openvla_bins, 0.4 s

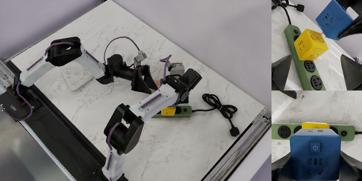R 150 33 1214, -5 -7 100, 100 -3 5, 60. L 74 -10 1293, 91 27 -33, -39 19 -90, 85. Camera 1175, 0 -56 -83

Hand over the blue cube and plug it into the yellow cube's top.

124 131 127 128 129 129 53 128 128 128 128 128 128 255
